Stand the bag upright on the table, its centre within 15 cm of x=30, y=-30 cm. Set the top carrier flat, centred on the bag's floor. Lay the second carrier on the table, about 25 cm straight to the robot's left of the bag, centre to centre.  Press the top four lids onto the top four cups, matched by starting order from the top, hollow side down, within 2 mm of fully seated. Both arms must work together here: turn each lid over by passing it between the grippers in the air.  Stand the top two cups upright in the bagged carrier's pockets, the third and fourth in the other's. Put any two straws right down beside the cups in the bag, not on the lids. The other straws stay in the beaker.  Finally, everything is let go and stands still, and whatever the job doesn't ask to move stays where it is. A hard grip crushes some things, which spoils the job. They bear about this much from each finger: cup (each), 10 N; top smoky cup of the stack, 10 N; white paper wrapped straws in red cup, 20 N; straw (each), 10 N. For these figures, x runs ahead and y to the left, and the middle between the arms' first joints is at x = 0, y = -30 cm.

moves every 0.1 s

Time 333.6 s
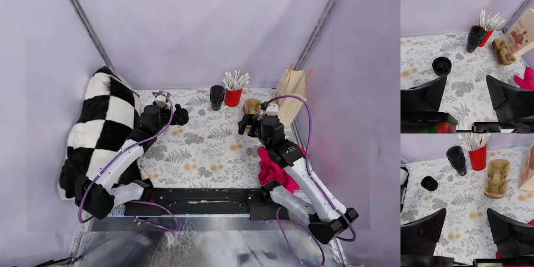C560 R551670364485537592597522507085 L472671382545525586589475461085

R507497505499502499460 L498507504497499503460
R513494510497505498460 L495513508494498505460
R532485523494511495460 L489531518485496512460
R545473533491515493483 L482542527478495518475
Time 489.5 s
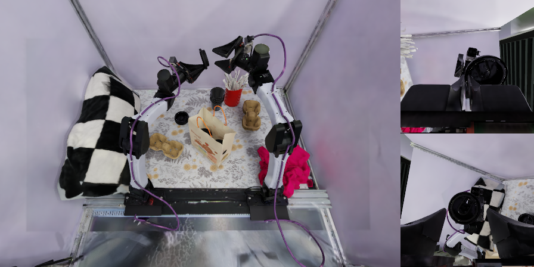C560 R514628425422492563516594531084 L501638423575474561479403485007

R497480495507500502500 L505486494505502498493
R497480495507500502500 L504492496503501499493
R498481495506500502500 L502498499
R498483495505500502500 L500502501
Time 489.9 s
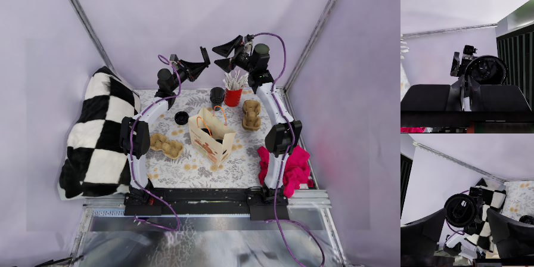C560 R514626425422490562515593533084 L503635421575471559477404482007

R499486496504501501500 L499503502
R501491498 L499502501
R501495499 L499502501
R502497499 L499501501
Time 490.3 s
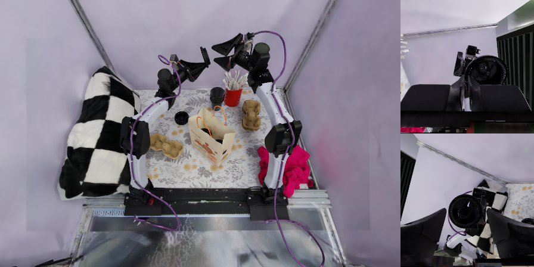C560 R513623424423487562514592536084 L503635421575471559477404482007

R502498499 L499501501
R501498499 L499502501
R501498499 L499502501
R501499498 L499502501
hold
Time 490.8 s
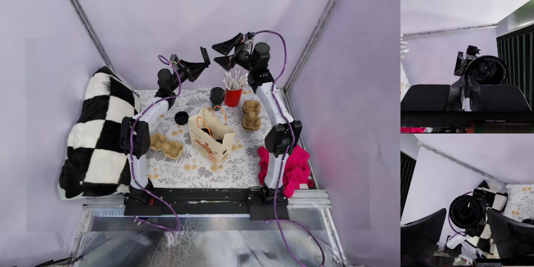C560 R513623425423487562514592537084 L503635421575471559477404482007

L499502501
hold
hold
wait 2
R500504501
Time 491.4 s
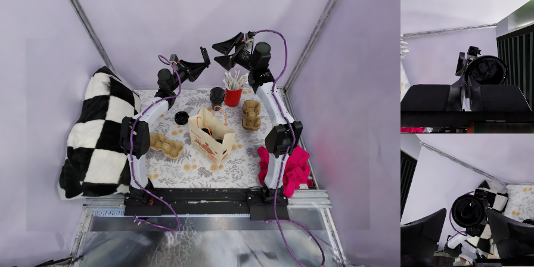C560 R513621424423486562514592538084 L503635421575471559477404482007

R500505502
R500506503
R500506502
R500505502
R500505502
R500504502
R500504502
R500503502
R500503502
R499502501
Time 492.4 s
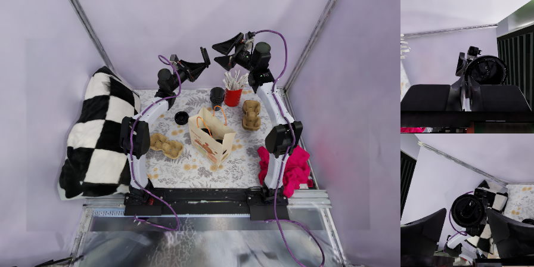C560 R513622424423487562514592537084 L503636421576471559477404482007

R497502501
R495502500500499499500
R493501499
R489501499
R485501498
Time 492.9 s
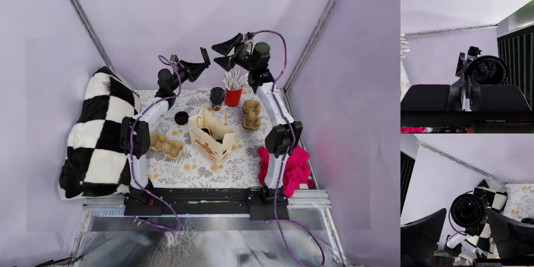C560 R512623423423488562515592537084 L503636421576472559478404483007

R485501498
R486501499
R491502501
R493502502
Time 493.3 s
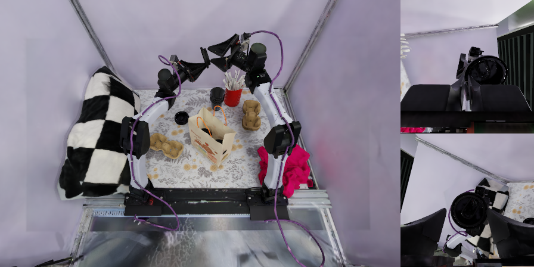C560 R509623422422488561515592537084 L503636421576472559478404483007

R495502502
R496502502
R496502502
R497502502
R496501501
